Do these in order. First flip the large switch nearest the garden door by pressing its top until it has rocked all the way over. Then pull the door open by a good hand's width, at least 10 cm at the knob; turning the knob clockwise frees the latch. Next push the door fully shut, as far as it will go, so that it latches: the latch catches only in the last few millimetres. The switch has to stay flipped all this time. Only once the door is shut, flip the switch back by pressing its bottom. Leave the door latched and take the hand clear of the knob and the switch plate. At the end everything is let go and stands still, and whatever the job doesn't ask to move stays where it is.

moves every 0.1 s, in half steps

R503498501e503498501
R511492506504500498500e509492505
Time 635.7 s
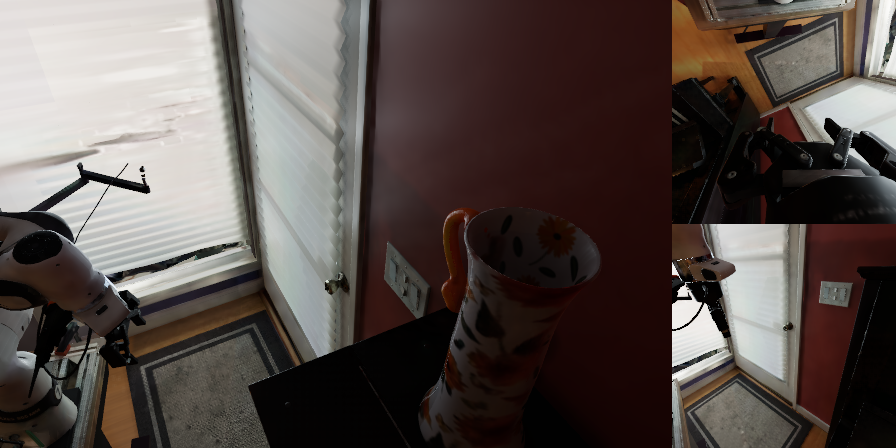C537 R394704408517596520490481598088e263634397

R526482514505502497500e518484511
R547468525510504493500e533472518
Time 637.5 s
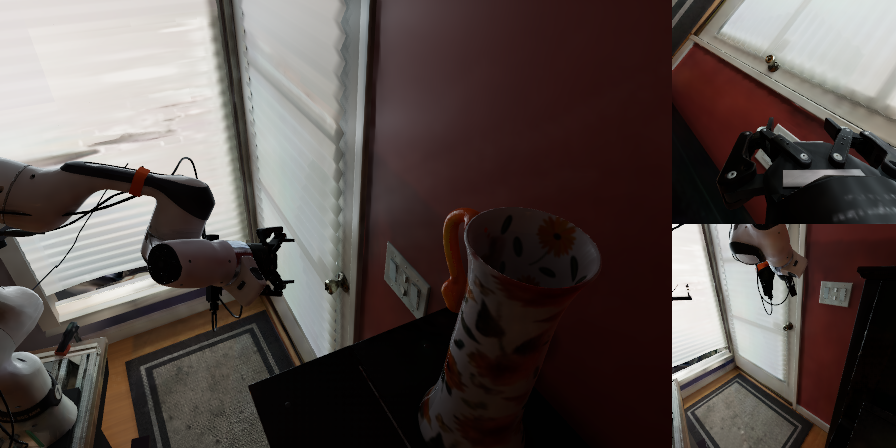C537 R479677448557552564501422563088e329616411

R677500516550530490500e649536480
R664506508549532493500e639544478
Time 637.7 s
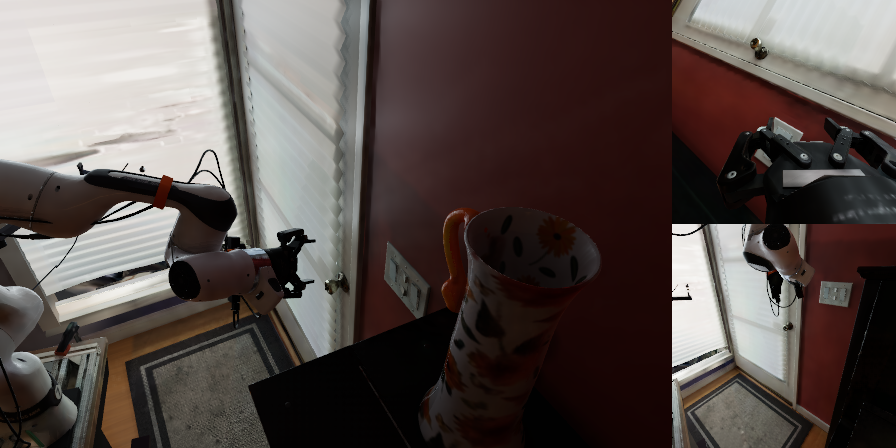C537 R490678450563543565504415552088e339618410

R650512501547532496500e629548474
R636514490546530499500e616550469
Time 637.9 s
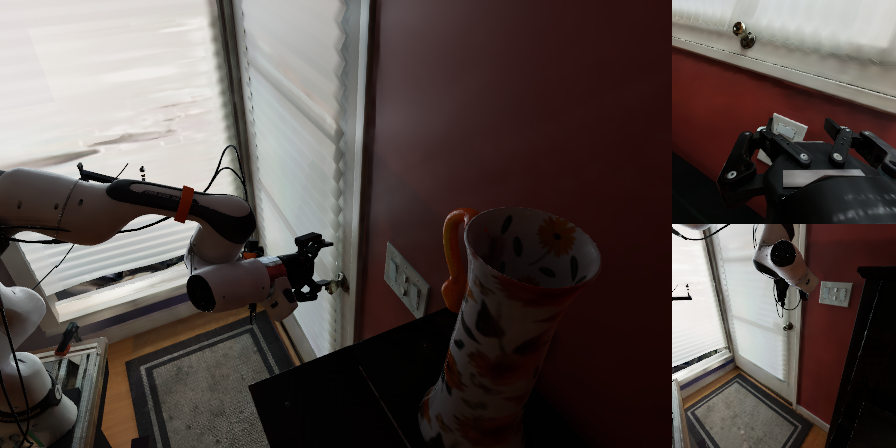C537 R500680451568535564509409541088e347621409

R624514483544530500500e602552468
R608516477540528501500e590550470
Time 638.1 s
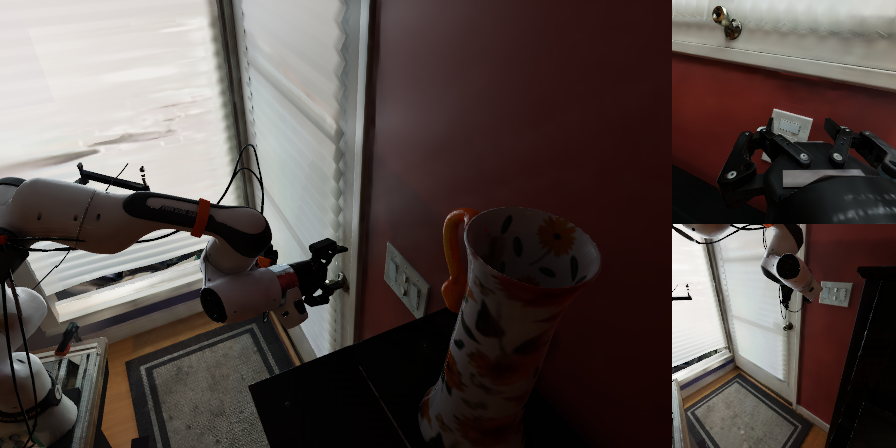C537 R507682450572529563512405530088e354624407

R593514477536526501500e577546471
R578512478529522502500e561540474
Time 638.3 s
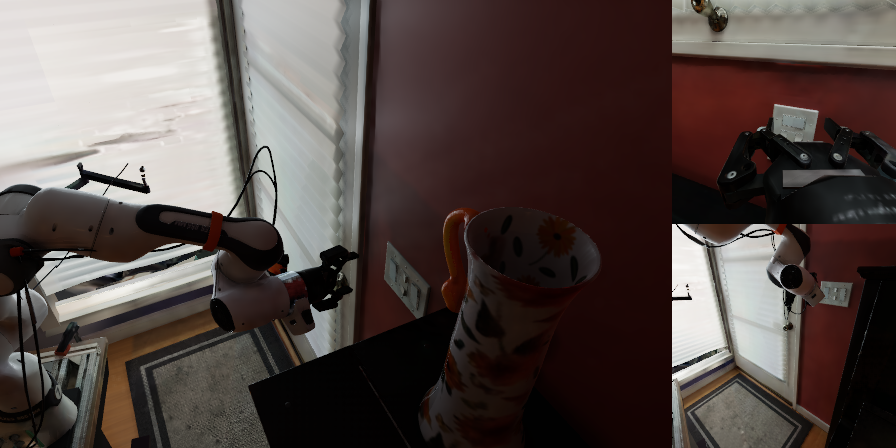C537 R513685448575525561516403520088e359627405

R561506481522518501500e547534478
R545498484515514500500e533524485
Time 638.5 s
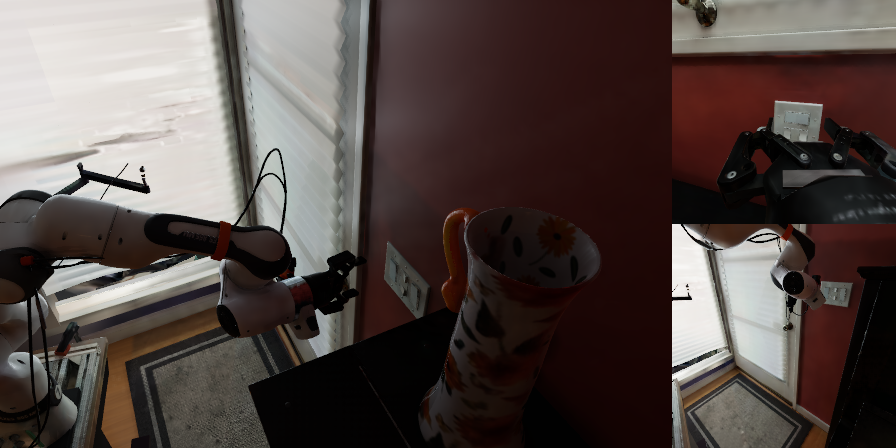C537 R517686447577523559518403514088e362630404

R530492488510510498500e520514491
R521488493505506496500
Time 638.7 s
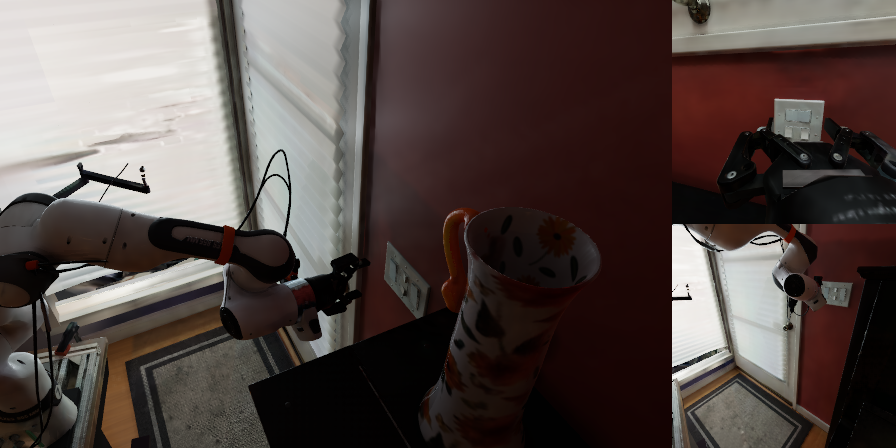C537 R518687447578522558518402512088e364631403

R515486493502506495500
R511486495
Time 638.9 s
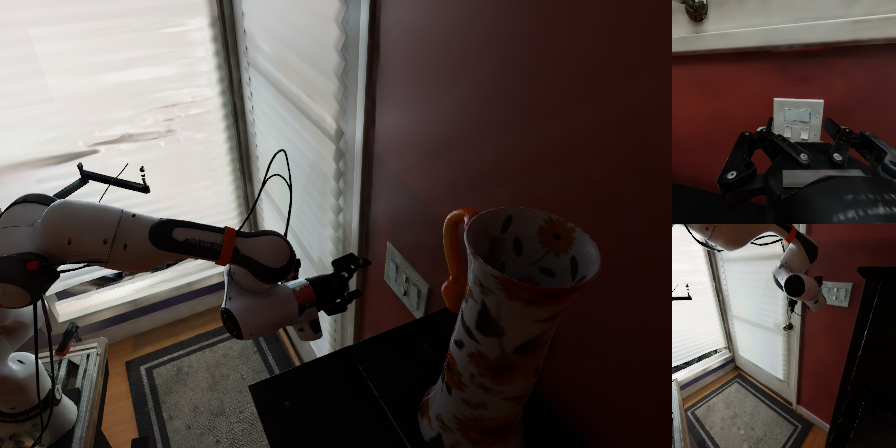C537 R519686447579521558518402511088e364631403

R509488496
R508490494
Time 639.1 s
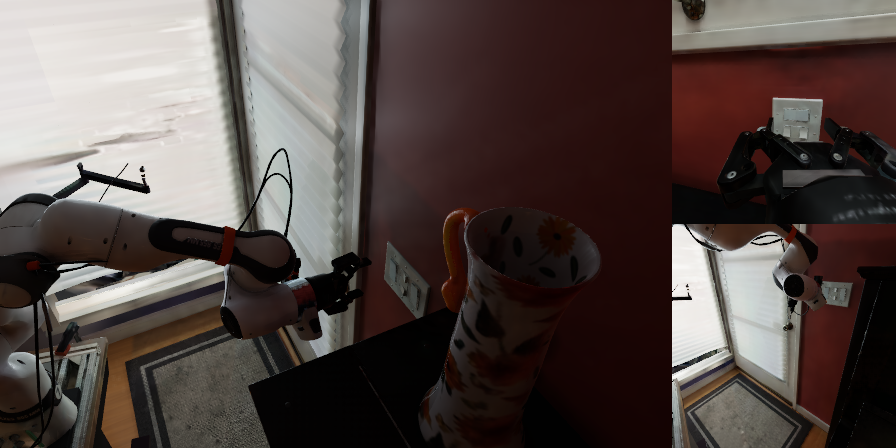C537 R519686447579520557517402511088e364631403

R508492494
R506496495
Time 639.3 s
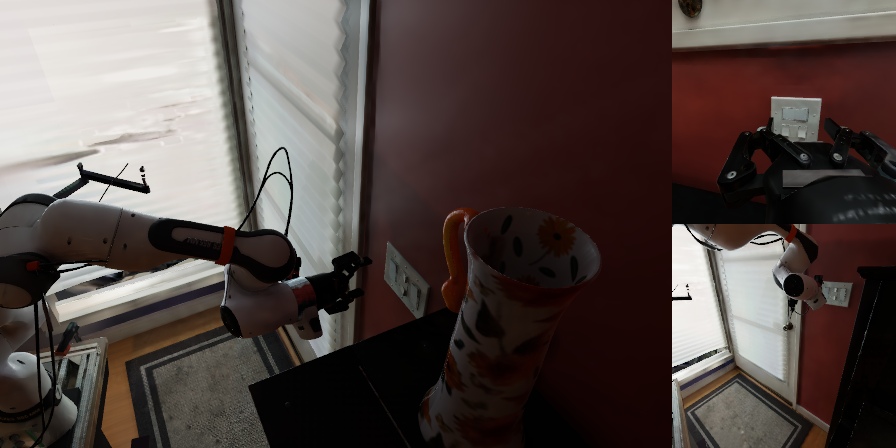C537 R520685446580520557517402511088e364631403

R505498496
hold
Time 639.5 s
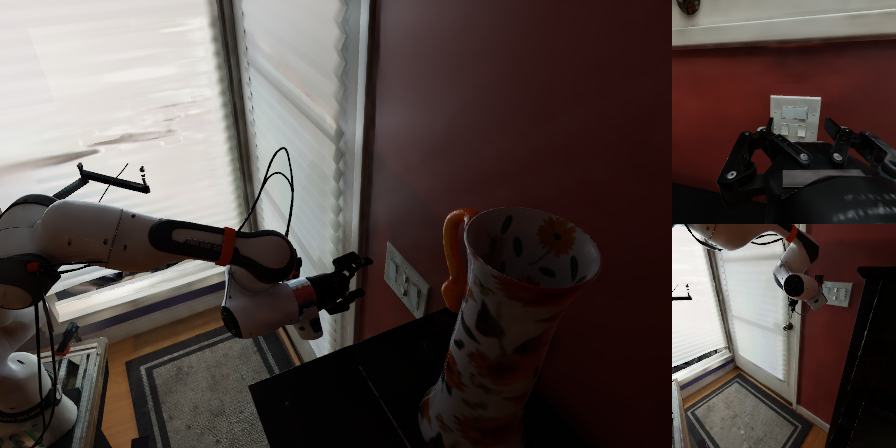C537 R520685446580519557516402511088e364631403

hold
hold
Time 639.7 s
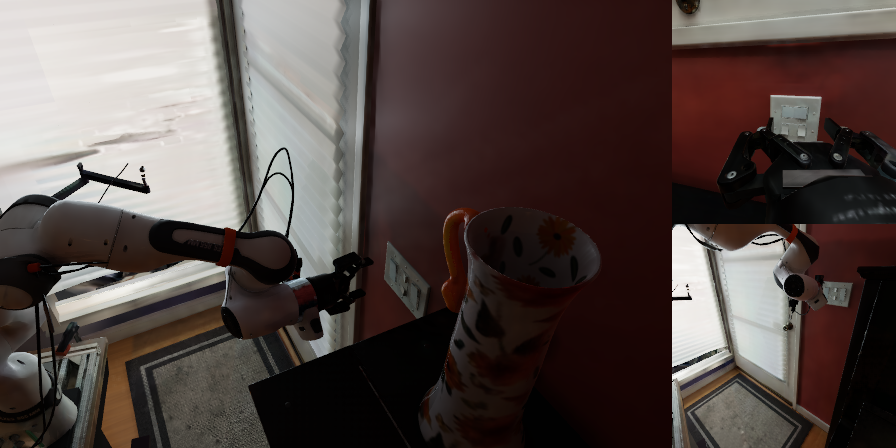C537 R520685446580519557516402511088e364631403

hold
R504500505500500500460
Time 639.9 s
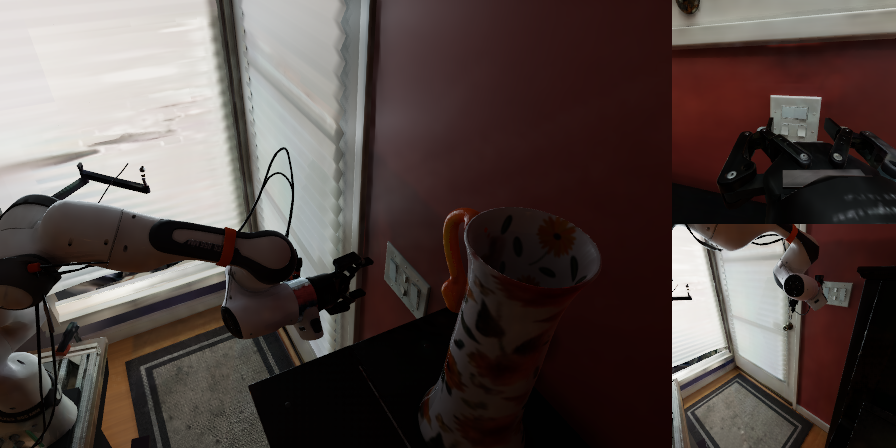C537 R520685446580519557516402511088e364631403

R508500507500500500460
R510500508499500503460
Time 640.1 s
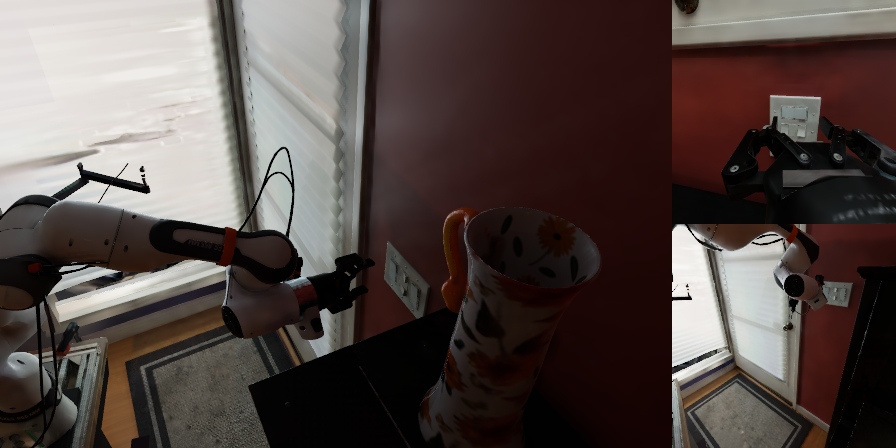C537 R521685446580519556516402510070e365631403

R515502509499498503460
R517502512498498501460
